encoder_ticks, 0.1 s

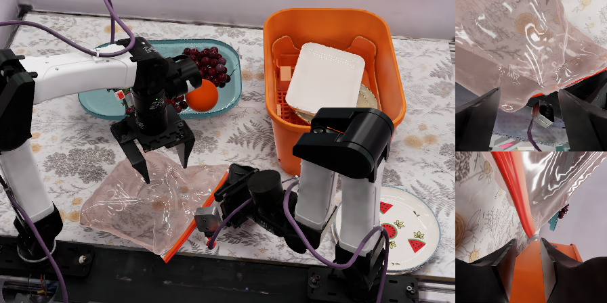R joints 67 97 7 71 18 -84, 206 -41 62, 63 70 -33, 21 25 94, 31. L joints -49 89 72 -72 -3 -85, 155 87 128, 5 2 -100, 59 -81 1, 71. Camera -694 -139 1145, 66 8 -74, 12 -99 0
2810,3148,2123,2850,2255,1094,31,1487,3056,2865,1226,2014,1080,71

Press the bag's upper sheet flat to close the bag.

2810,3138,2125,2836,2238,1093,30,1493,3061,2842,1239,2004,1070,70
